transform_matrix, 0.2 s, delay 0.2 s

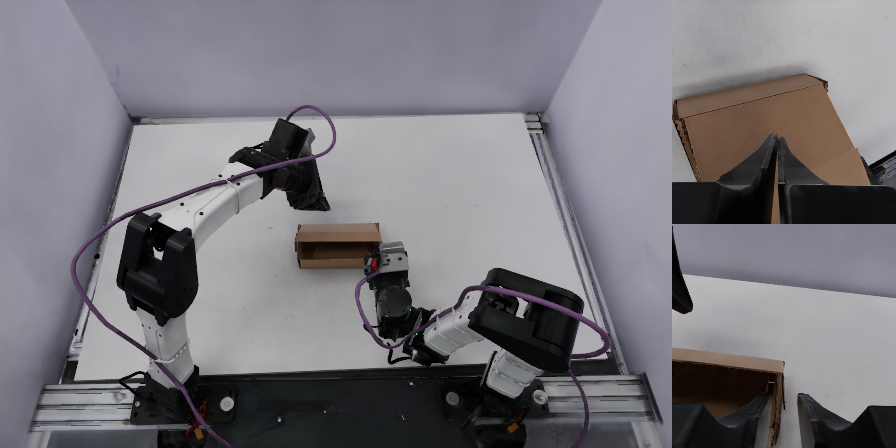R 279 -97 119, 100 3 -3, 4 -100 9, 21. L 384 24 138, 37 -47 -80, -3 -87 49, 0. Camera -176 -4 969, 52 0 -85, -2 -100 -1
right matrix: 0.030 0.036 0.999 0.279 0.092 -0.995 0.033 -0.097 0.995 0.091 -0.033 0.119; gripper: 0.021
left matrix: 0.929 -0.027 0.370 0.384 0.161 -0.870 -0.466 0.024 0.334 0.492 -0.804 0.138; gripper: 0.000

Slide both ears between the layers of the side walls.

right matrix: 0.008 -0.007 1.000 0.280 0.022 -1.000 -0.007 -0.094 1.000 0.022 -0.008 0.130; gripper: 0.008
left matrix: 0.929 -0.027 0.369 0.384 0.160 -0.870 -0.466 0.024 0.334 0.492 -0.804 0.138
